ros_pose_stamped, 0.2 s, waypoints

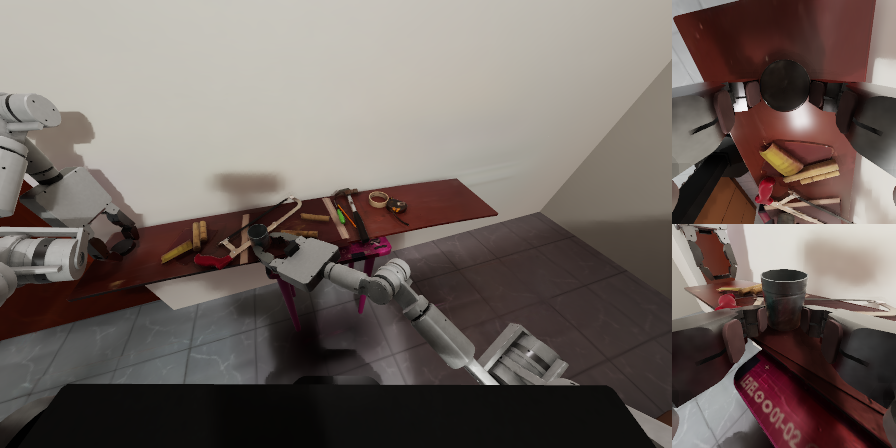R 560 251 39, 55 79 -28, 81 -58 -3, 63. L 547 747 33, 0 0 -100, 100 2 0, 69. Base. Camera 59 0 633, 71 0 -70, 0 -100 0
right_pose: {position: {x: 0.5597, y: 0.2515, z: 0.0391}, orientation: {x: -0.714, y: -0.357, z: -0.530, w: 0.285}}
right_gripper: {position: 0.0628}
left_pose: {position: {x: 0.5468, y: 0.7467, z: 0.0333}, orientation: {x: -0.699, y: -0.715, z: -0.001, w: 0.002}}
left_gripper: {position: 0.0691}
base: {forward: 0.0000, left: 0.0000, turn_left: 0.000}

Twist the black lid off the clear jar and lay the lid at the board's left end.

right_pose: {position: {x: 0.5602, y: 0.2513, z: 0.0387}, orientation: {x: -0.713, y: -0.358, z: -0.532, w: 0.283}}
right_gripper: {position: 0.0634}
left_pose: {position: {x: 0.5464, y: 0.7460, z: 0.0165}, orientation: {x: -0.698, y: -0.716, z: -0.001, w: 0.003}}
left_gripper: {position: 0.0685}
base: {forward: 0.0000, left: 0.0000, turn_left: 0.001}
